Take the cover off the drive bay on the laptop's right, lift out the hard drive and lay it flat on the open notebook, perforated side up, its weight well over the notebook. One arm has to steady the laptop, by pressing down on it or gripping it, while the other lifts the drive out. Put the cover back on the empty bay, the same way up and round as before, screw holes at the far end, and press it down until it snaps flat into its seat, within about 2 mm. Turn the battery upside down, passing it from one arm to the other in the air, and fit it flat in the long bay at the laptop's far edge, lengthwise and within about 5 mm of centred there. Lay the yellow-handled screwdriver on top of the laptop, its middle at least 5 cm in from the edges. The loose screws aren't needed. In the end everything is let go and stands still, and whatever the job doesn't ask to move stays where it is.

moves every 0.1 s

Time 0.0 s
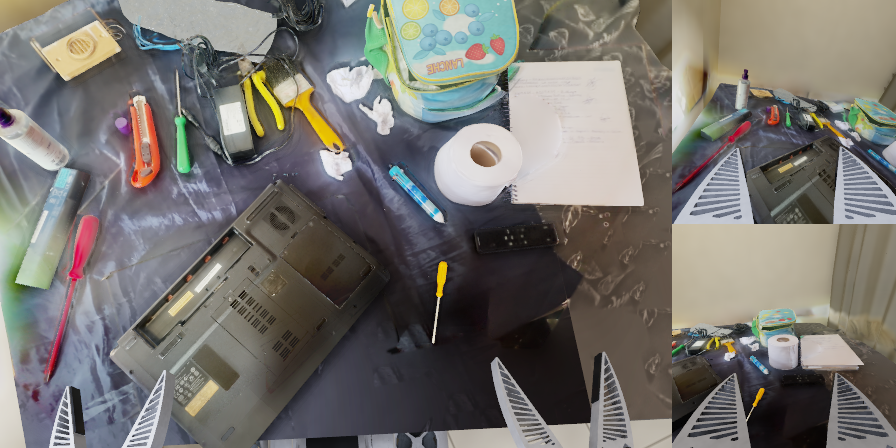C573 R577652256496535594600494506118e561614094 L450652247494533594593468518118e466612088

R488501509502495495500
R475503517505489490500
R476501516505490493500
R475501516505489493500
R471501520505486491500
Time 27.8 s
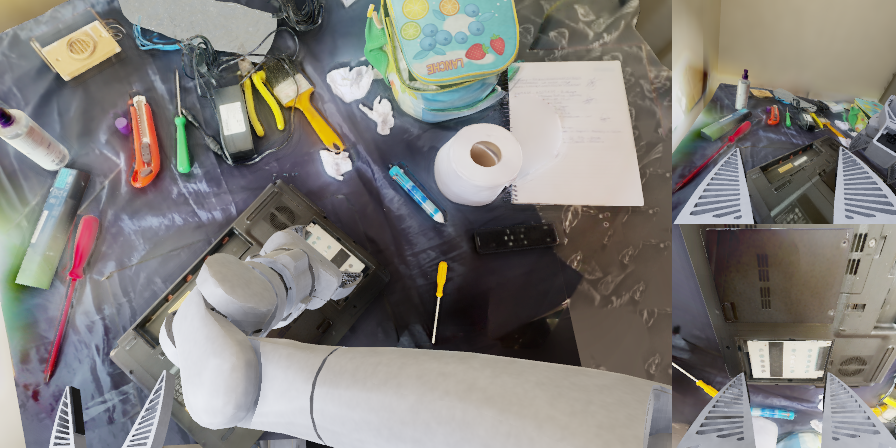C573 R509678299531587537421503561100e551563241 L450652247494533594593468518118e466612088

R503507501
R504505501
R504503502e501507501
R505501502e501506501
R503501500
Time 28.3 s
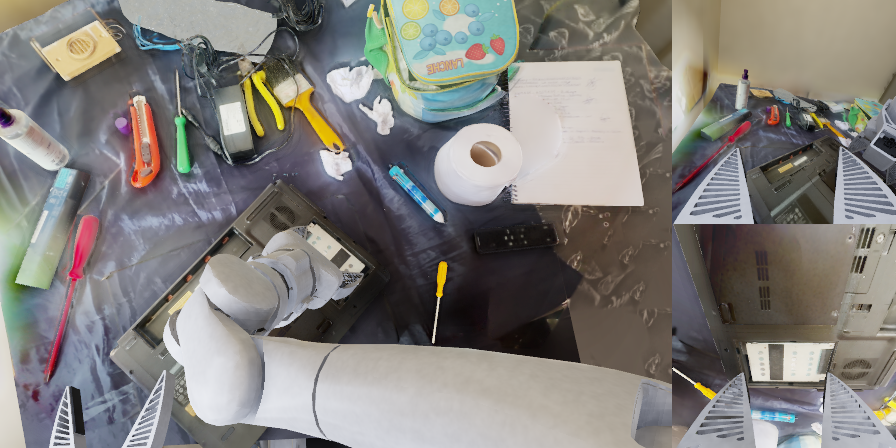C573 R510680300532587537421503561100e551565242 L450652247494533594593468518118e466612088

hold
hold
hold
L500506501499499501500e500503502
L500521503497498503500e500510506
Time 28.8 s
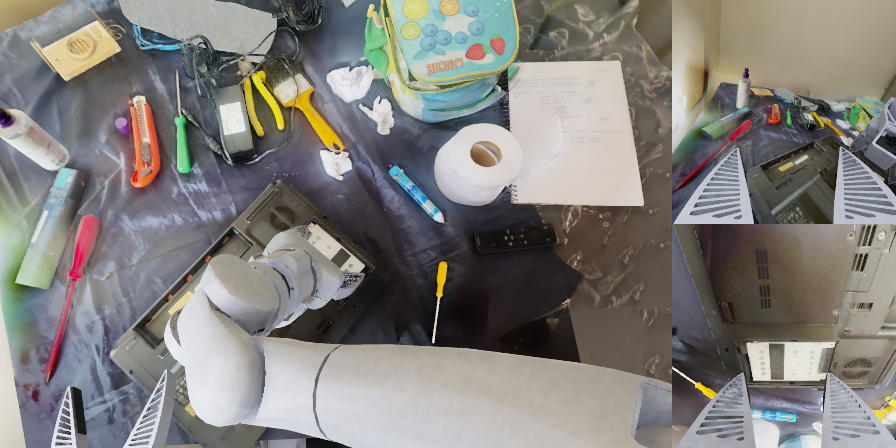C573 R510680300532587537421503561100e551565242 L450655247492535594593469519118e466614089

L502539507495497506500e499519511
L509549510493497509500e499526517
L518550513493498511500e499529520
L526542515494500512500e500529522
L530530515497502513500e500525521
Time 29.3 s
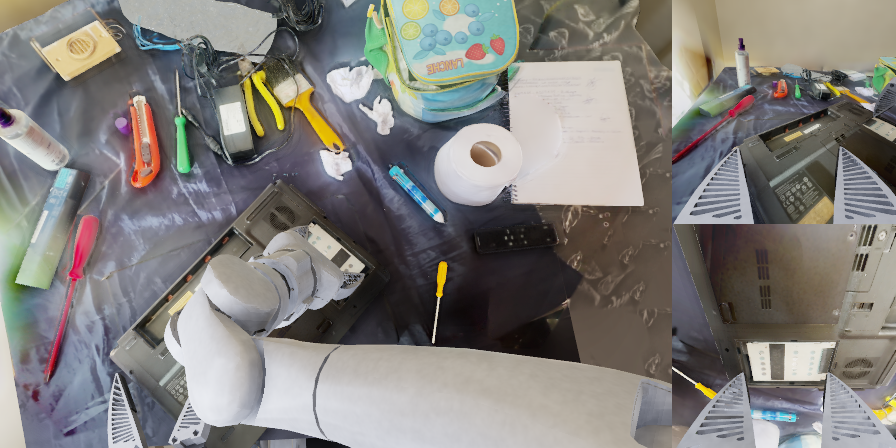C573 R510680300532587537421503561100e551565242 L458678252482544588596488525118e466625096

L528518513499502512500e500519517
L520509509500502508500e500513512
L508502506500501503500e500506506
L501499503
hold
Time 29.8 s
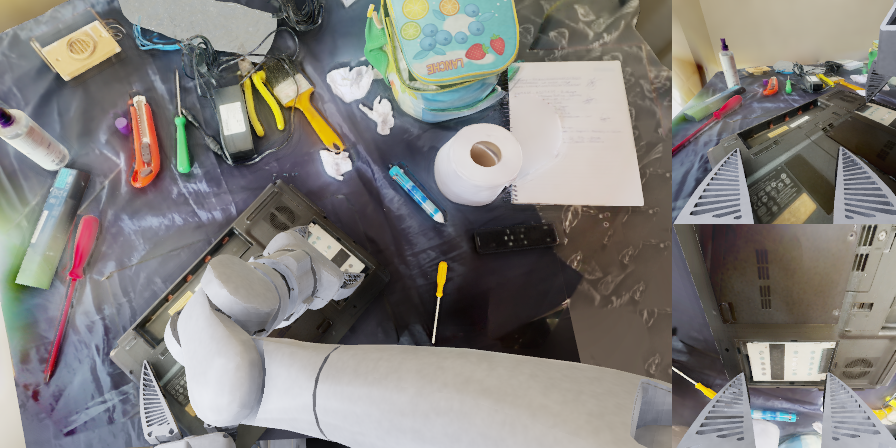C573 R510680300532587537421503561100e551565242 L464682255480543588597497523118e466629100

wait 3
L500501500
L500502499
L500504498
L500504498
L500505498
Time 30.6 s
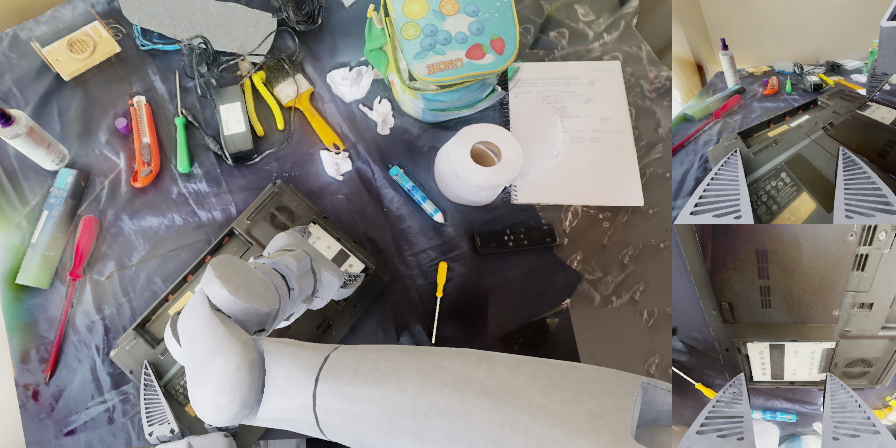C573 R510680300532587537421503561100e551565242 L464682255480543588597498523118e466629100

L500505497
L500506497
L500506496
L500507496
L500507496
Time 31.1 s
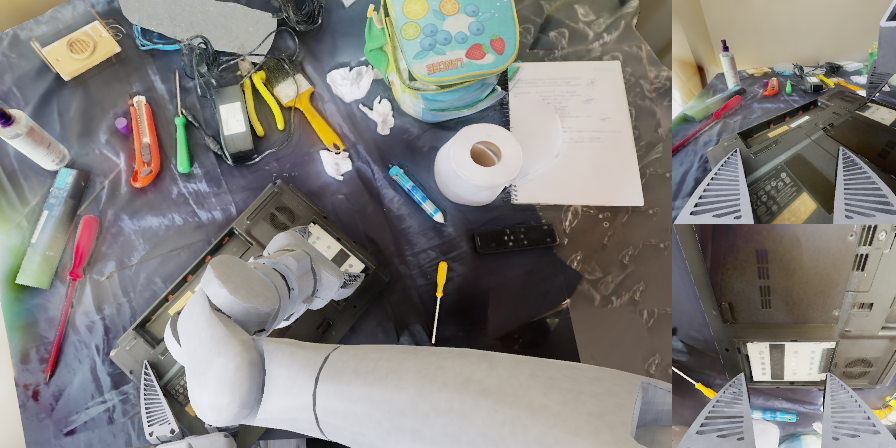C573 R510680300532587537421503561100e551565242 L464682256480542589597497523118e466629100

L500507496
L500507496
L500507496
L500508496
L500508496
L500508496
L500508495
L500508495
L500508495
L500508495
L500508495
R499502501501501500500 L500509495
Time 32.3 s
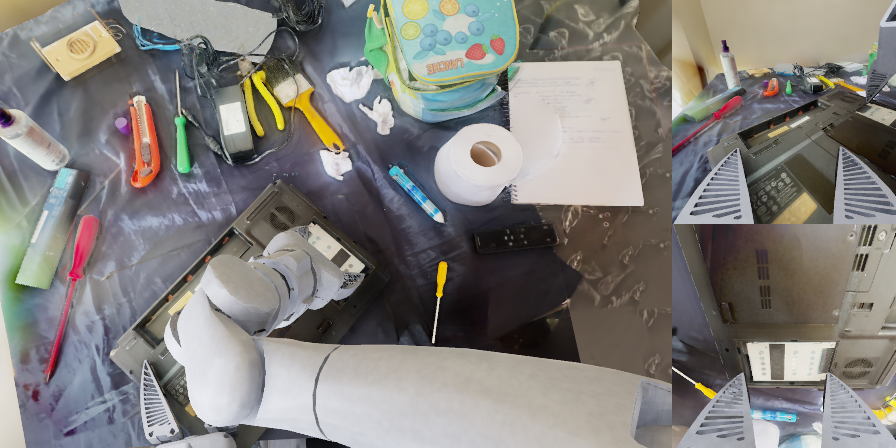C573 R510680299532587537421503561100e551565242 L464682256480541589597497523118e466629100

R498504501 L500509495
R498503501 L500509495
R499503502 L500509495
R499504502 L500509495
R499503502 L500509495
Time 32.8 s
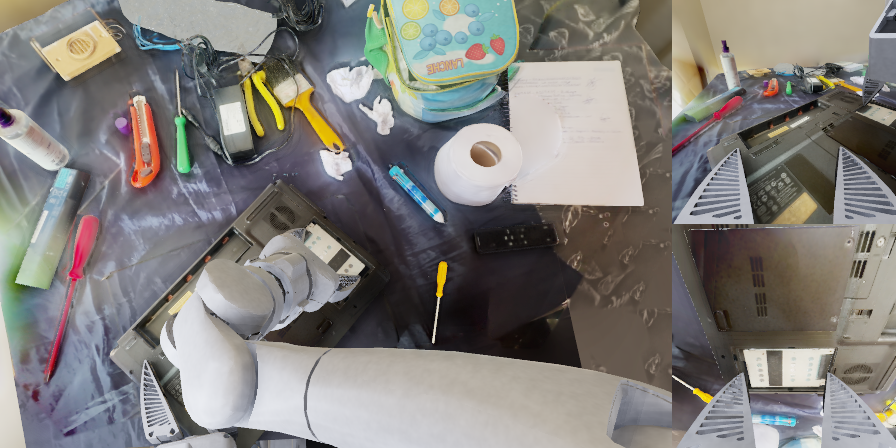C573 R509682299532587537422503562100e550567241 L464682256480541589597497523118e466629100

R501503502 L500509495
R502504503 L500509495
R502505503 L500509495
R503505503 L500508495
R504505503 L500508495
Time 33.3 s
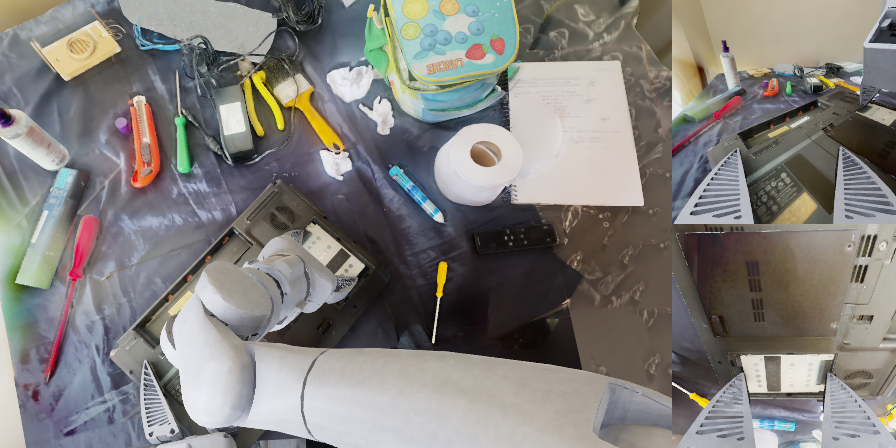C573 R508683299532587537421502562101e549569241 L464682256480541589597497523118e466629100

R504505503 L500508495
R500500500 L500508496
L500500500500500500500
R501500500
hold
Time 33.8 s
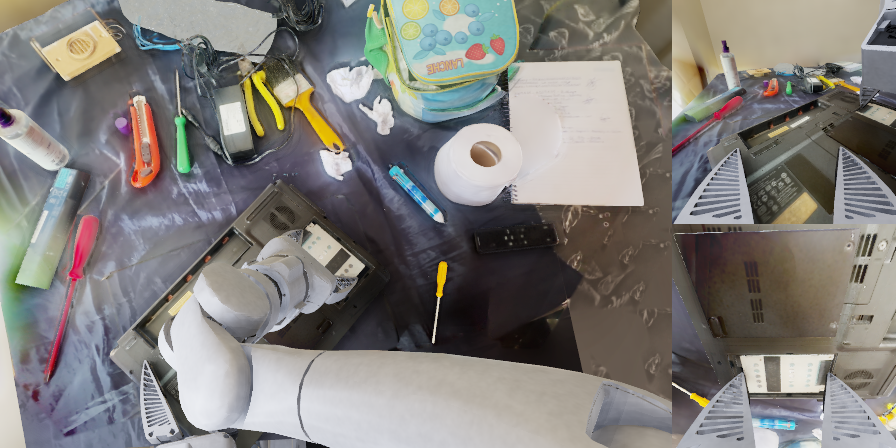C573 R508683299532587538422502562101e549569241 L464682256480541589597497523118e465629100

hold
R501498500
R501496500
R501494501
R503495502
R505498502
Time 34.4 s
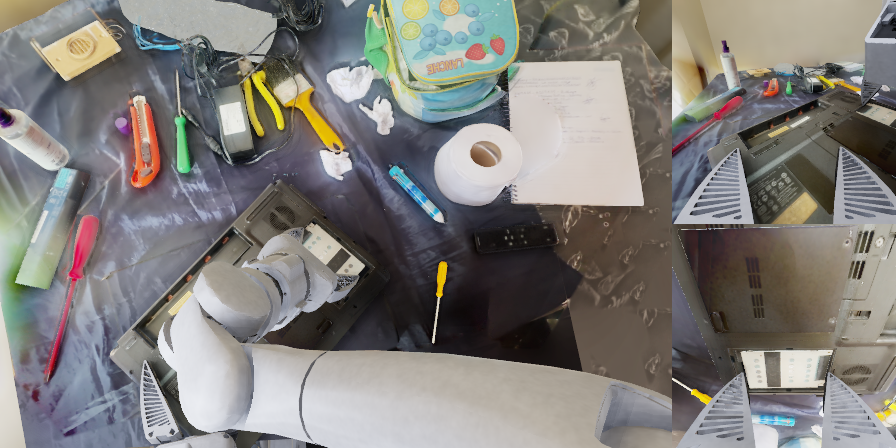C573 R509682299532587538422502562101e549568241 L464682256480541589597497523118e465629100

R505499502
R503501501
R502504501
R501505500
R502506500
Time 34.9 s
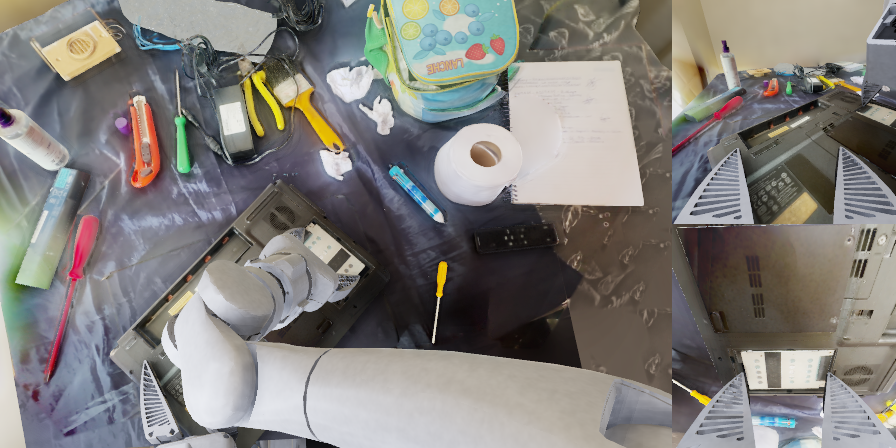C573 R509683299532587538422502562101e550568241 L464682256480541589597497523118e465629100

R503506501
R503506502
R503504502
R503503502
R503502502
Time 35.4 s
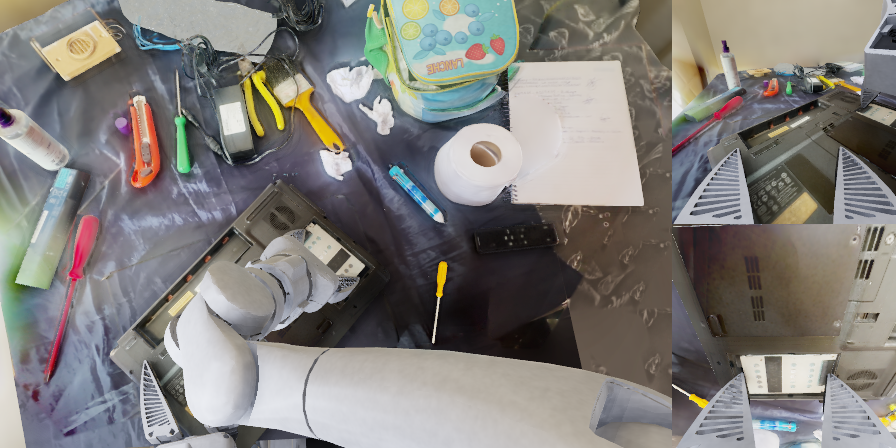C573 R509684299532587537422502562101e550569241 L464682256480541589597497523118e465629100

R502501502
R502501502
R502501502
R502500502
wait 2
R501500501499500500486
R501500500499500500486
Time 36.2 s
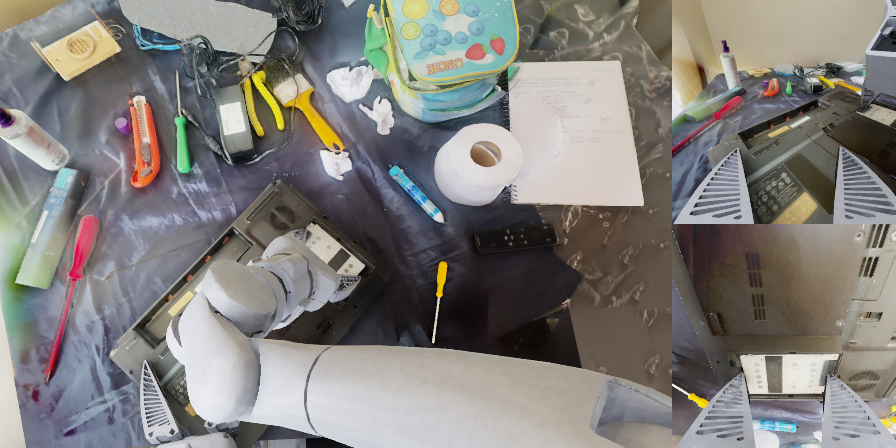C573 R509685299532587537422503562101e550570241 L464682256480541589597497523118e465629100

R500499501500500500488
R500499501500500500488
R501500501500500500489
R501500500
R500500501
R500499501
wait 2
L500501499
L500502499
L500503499
L500503499
L500503498
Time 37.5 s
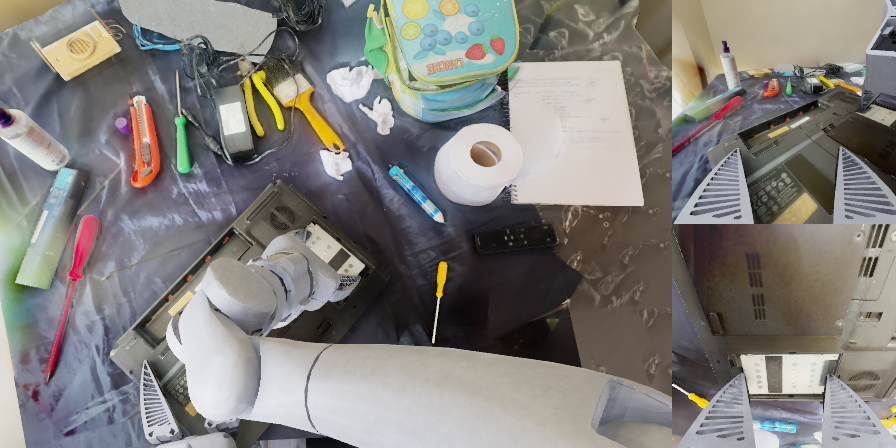C573 R509685299532587537421503562100e550570241 L464682256480541589597497523118e465629100

L500504498
L500504498
L500504498
L500505498
L500505498
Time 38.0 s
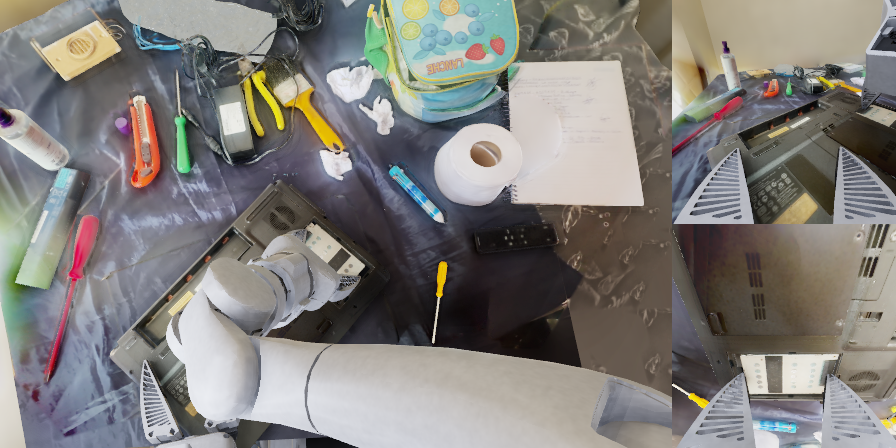C573 R509685299532587537421503562100e550570241 L464682256480540589597497523118e465629100

L500505498
L500505497
L500505497
L500505497
L500505497
L500505497
L500505497
L500506497
L500506497
R500497500 L500506497
R501494500 L500505497
R501491501 L500505497
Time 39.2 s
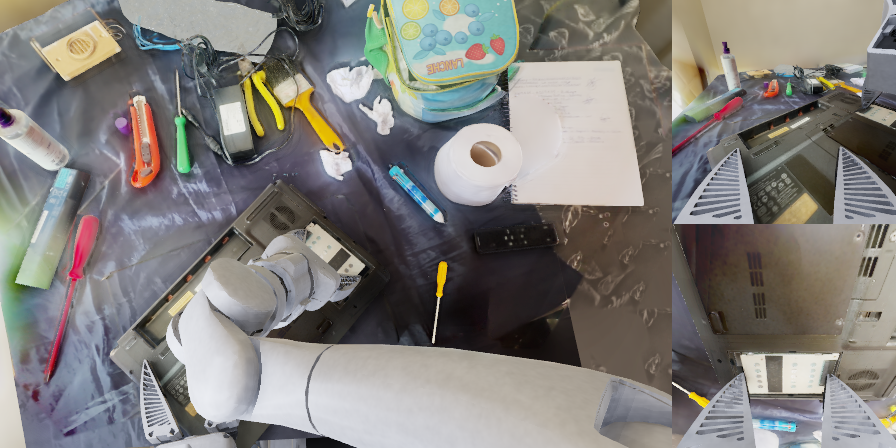C573 R509684299532587537421503562100e550569242 L464682256480540589597497523118e465629100

R500490501 L500505497
R502479500 L500505497
R503469499 L500505497
R521465500500499500490 L500505497
R536468500 L500505497
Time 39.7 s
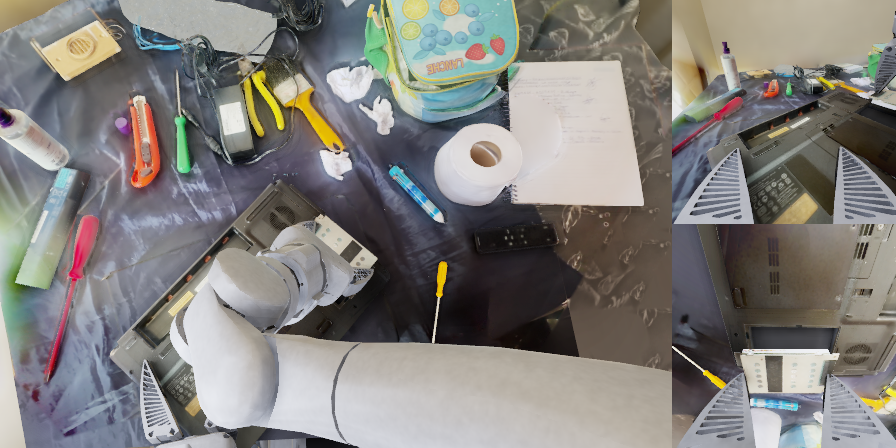C573 R513674300532587538421503561100e554560242 L464682256480540589597497523118e465629100

R540473501500499500490 L500505497
R538478502 L500505497
R535480501500499499490 L500505498
R522486501 L500505498
R521487503 L500505497
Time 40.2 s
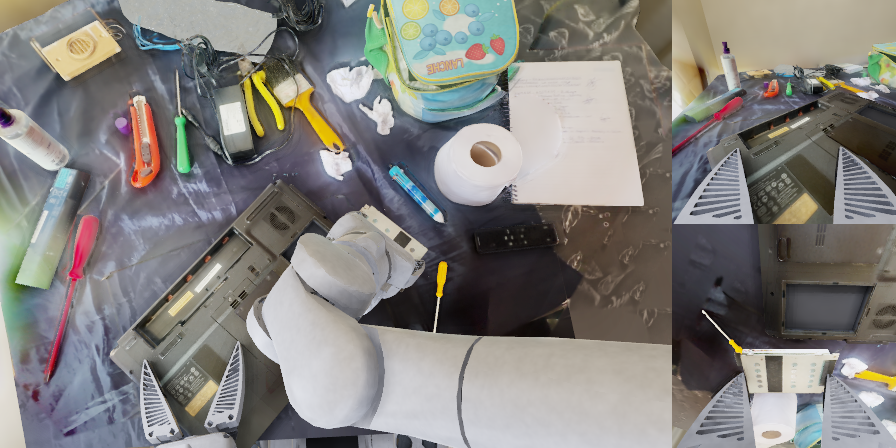C573 R531664301533587538420504559100e570547240 L464682256480540589597497523118e465629100

R528487504 L500505497
R535485505500499500490 L500505498
R534486507 L500505498
R534488509500498500490 L500505497
R533490510 L500505497
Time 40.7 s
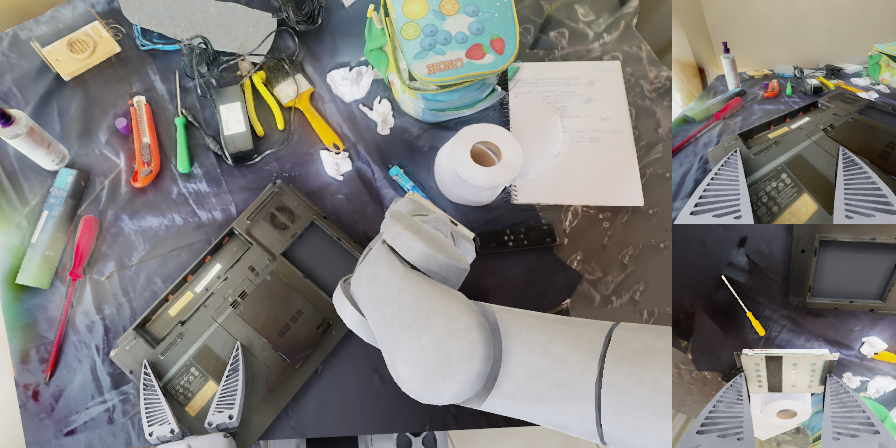C573 R546660305532586539418505558100e582541237 L464682256480540589597497523118e465629100

R533492512 L500505498
R533494514500499500490 L500504498
R533496515 L500504498
R519496509 L500505498
R519497510501499500490 L500505497
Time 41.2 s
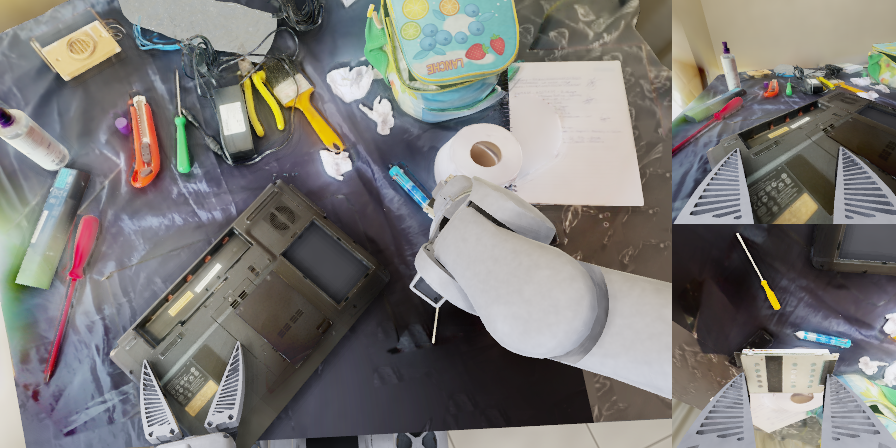C573 R561658312532586539417505556100e592539233 L464682256480540589597497523118e465629100

R526498514 L501505497
R534498516500499499490 L500505497
R520497511 L500506497
R520498511e514506495 L500506497
R526498514500499500490e518508494 L500506497
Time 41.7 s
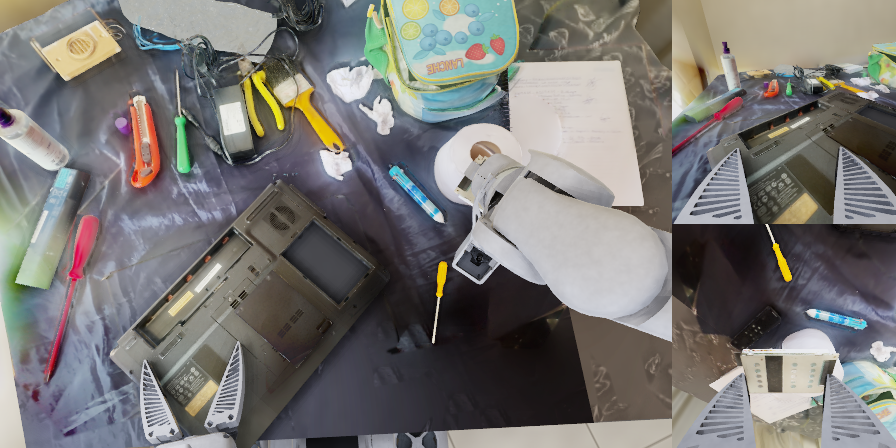C573 R573657319532586541416506554100e599540231 L464682256480540589597497523118e465629100

R534501515 L500506497
R522501508 L500505497
R521500509500499500490 L500505497
R527500513 L500505497
R534500516500499500490 L500505498
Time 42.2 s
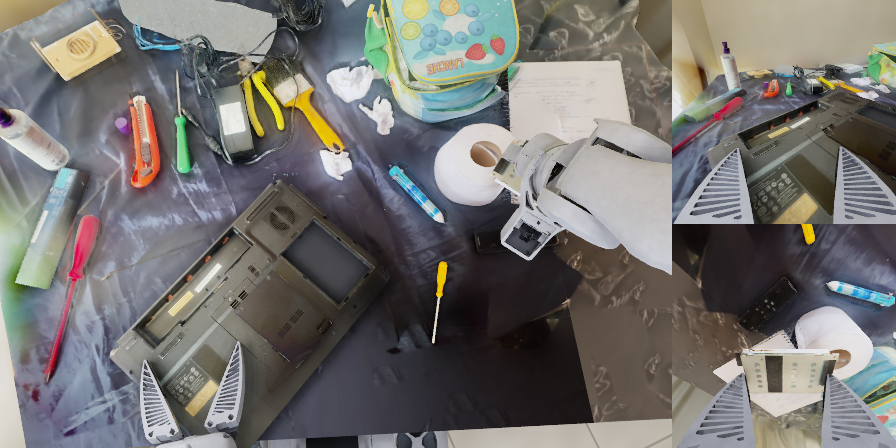C573 R587657326532585541415507552100e605543229 L464682256480540589597497523118e465629100

R520499510 L500505498
R521501509 L500505497
R527502513500499500490 L501505498
R535502515 L500504498
R520502508e509513498 L500504498
